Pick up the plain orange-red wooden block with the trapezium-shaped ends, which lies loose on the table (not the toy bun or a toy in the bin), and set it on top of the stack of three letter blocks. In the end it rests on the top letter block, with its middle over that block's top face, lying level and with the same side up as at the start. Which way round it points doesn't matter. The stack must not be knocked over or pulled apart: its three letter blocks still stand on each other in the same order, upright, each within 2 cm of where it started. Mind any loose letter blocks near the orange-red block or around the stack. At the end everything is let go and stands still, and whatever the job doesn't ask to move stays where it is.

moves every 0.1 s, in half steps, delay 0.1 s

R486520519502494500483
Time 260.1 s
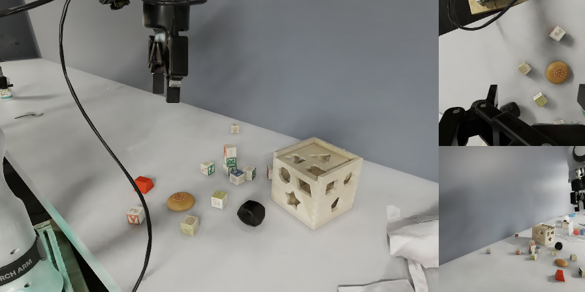C527 R476541372489598486455508589087e376475332

R473538536504486500483
R471542542504484498485
R462550551508480497495
R458554554510476495500
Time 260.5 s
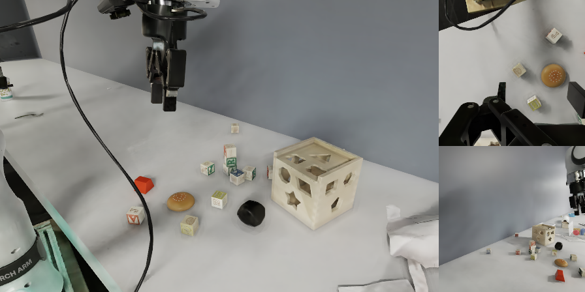C527 R474545376489598485450508586070e376475331

R453560558512472495500
R461546543510478495500
R459548543510476495500
R460550547512474495500
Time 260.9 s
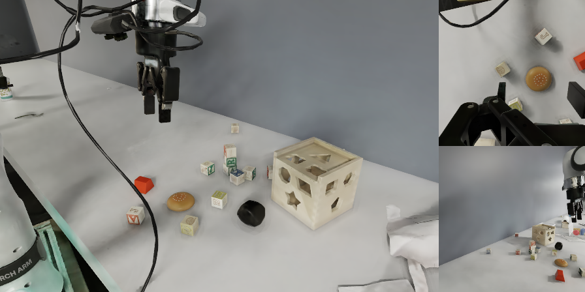C527 R468554383491599486441506580070e374476329

R454558556514470495500
R463546543512476495500
R461548543512474495500
R462552547512472495500
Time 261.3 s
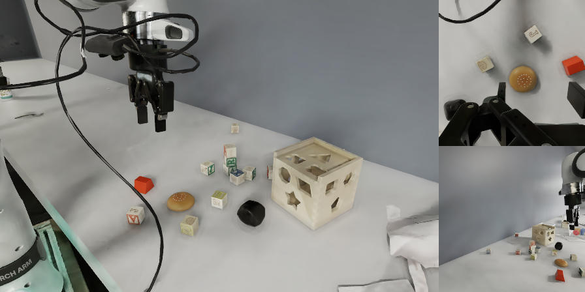C527 R463562390494599489431504572070e373477326

R456560554514468495500
R463548543512476497500
R463550543510476497500
R464554545512474497500
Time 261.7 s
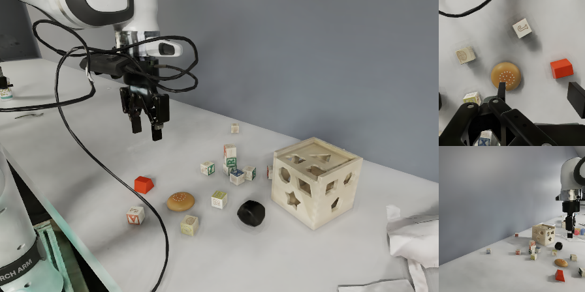C527 R458570397496600492422502563070e373477324

R460562553512470495500
R467550541510476497500
R467554541510478497500
R468560545510478499500
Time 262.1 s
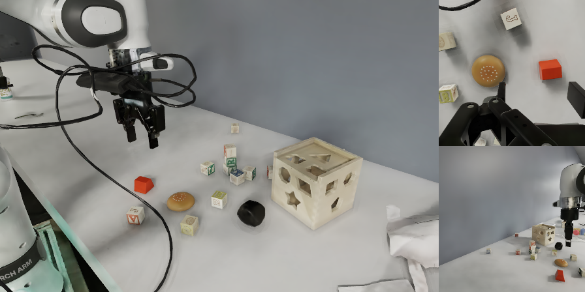C527 R453578403499600496415501553070e375477323

R468566549510478499500
R471558540506482500500
R477554534504488500500
R482548530504494500500
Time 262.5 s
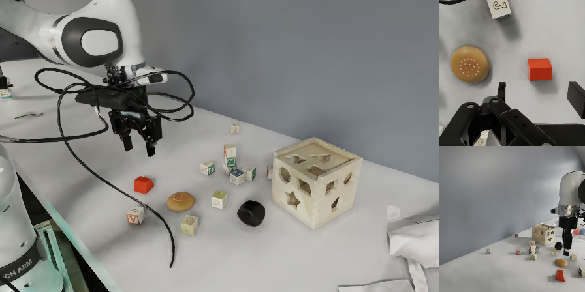C527 R449586408500600499411500545070e377476324

R486544525
R488540523
R489534519
R489528519
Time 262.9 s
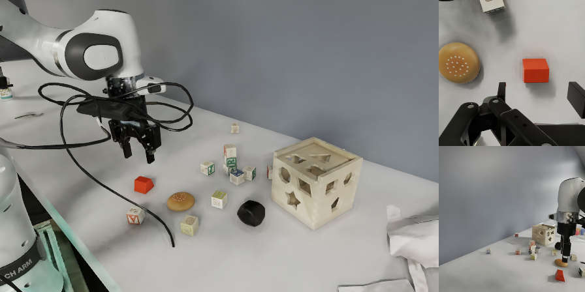C527 R447593411500600499410500543070e380475327

R491524517
R491522517
R491520517
R489520517
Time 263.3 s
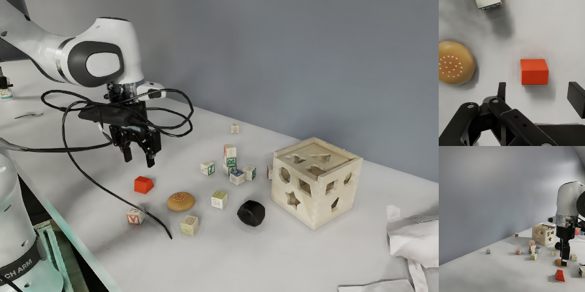C527 R446596412500600499409500542070e382474329

R491516515
R493510513
R495506510
R495502510
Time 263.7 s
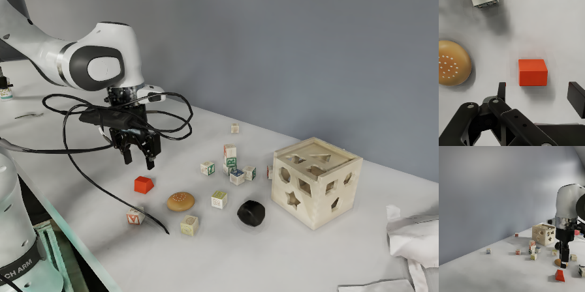C527 R446598413500600499409500542070e384473331

R495502510
R495502510
R495502508
R496502504
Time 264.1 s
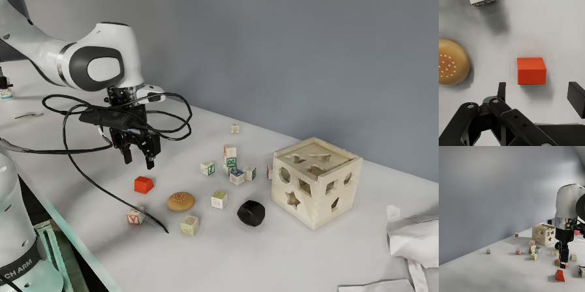C527 R445598413500600500409500543070e384473331

hold
hold
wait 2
R502526500500498500500
R504552500500496500500
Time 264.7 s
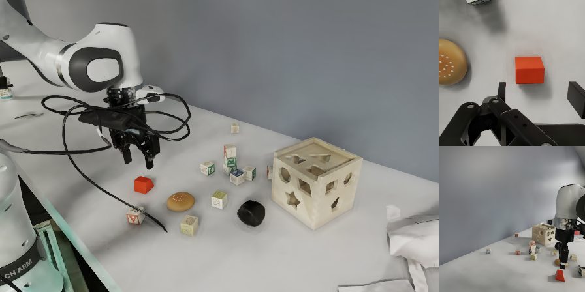C527 R445598414500600501410500543070e384473332

R504574500
R504586498
R504580498496496502500
R504568500496496502500
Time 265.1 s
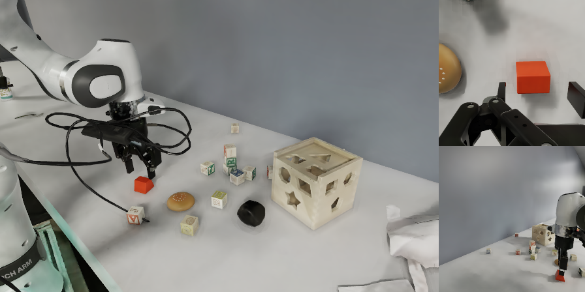C527 R445608414500600502410500543070e389471337

R506544500496496500460
R508524499498496500460
R508508499498496500460
R510500499498496498460
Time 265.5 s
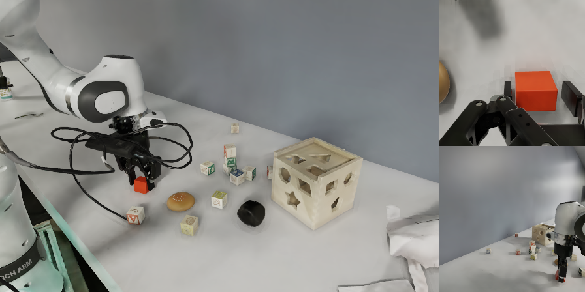C527 R444615414499600500410499543054e395470344

R510496499500496498460
R510496499500496498460
R510496499500496498460
R510496499498496498460
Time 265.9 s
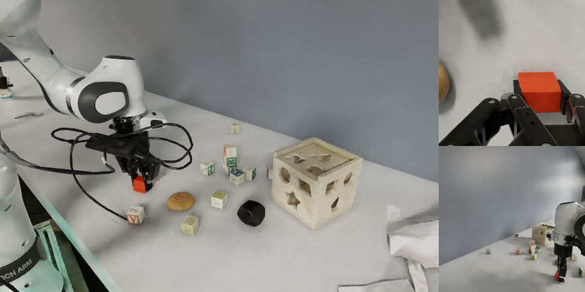C527 R444615414499600501410499543040e395470345

R510496499
R508498497
R504498498
hold
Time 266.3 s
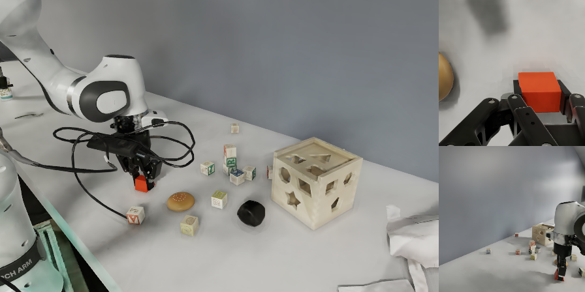C527 R446615414500600500409500541040e395470345

R500476498
R500450500
R514410505500494502490
R527378510500488500490
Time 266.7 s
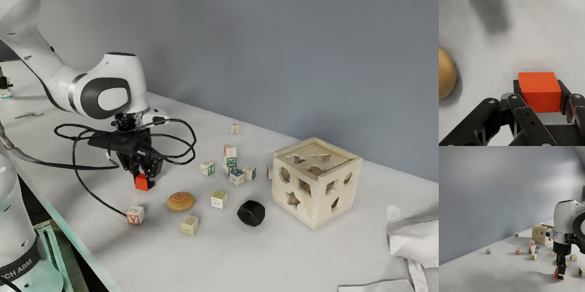C527 R446612415500600499409500541040e394470343

R556366518502482500490
R576370524502478500490
R586402527502478502490
R589434529500478504490
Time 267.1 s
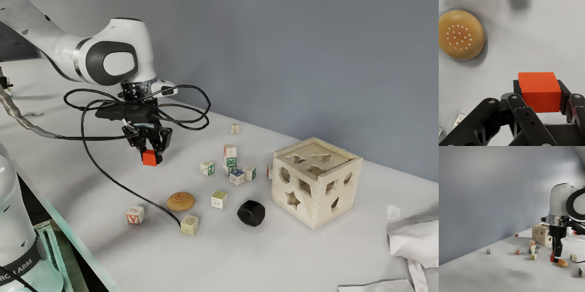C527 R455594418501600501405501532040e389471337

R587460531498478504490
R562484525496484504490
R563492529494484504490
R567492533494484504490
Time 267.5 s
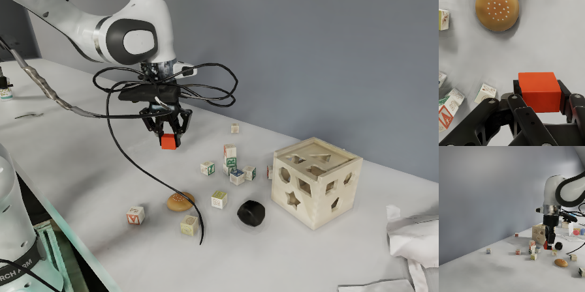C527 R467586422502600502403501522040e393471340

R575488534496484504490
R565490529496486504490
R558492525496488504490
R550494522496490504490
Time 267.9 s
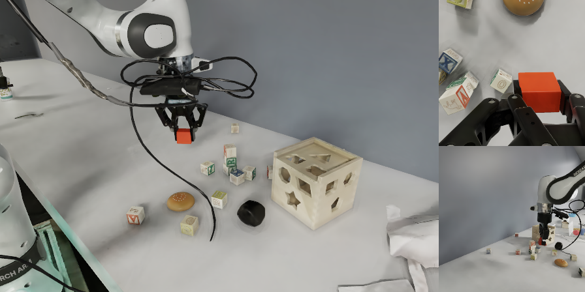C527 R477584426502600501401501515040e400470346

R544494521498492504490
R538494519498494504490
R531494516498494504490
R523494514498496504490
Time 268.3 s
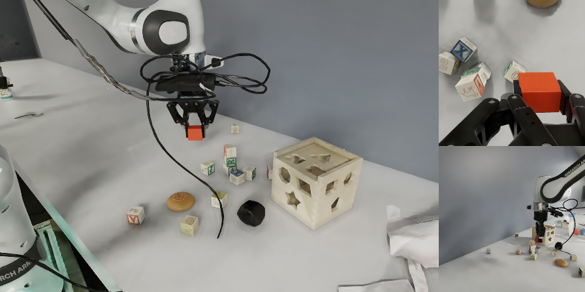C527 R484583429501600501401501511040e404470351

R519496513498496504490
R517496513
R515496511
R515496511498496504490
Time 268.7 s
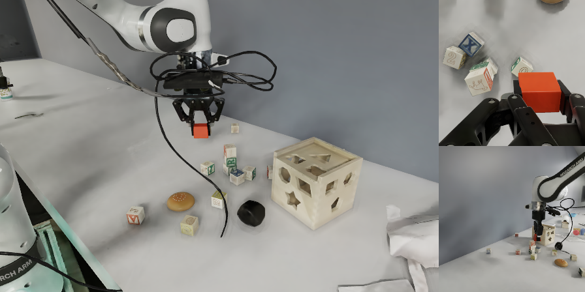C527 R487583430501600500400501509040e407471353

R511496509
R505498508
R500500504
R498500502
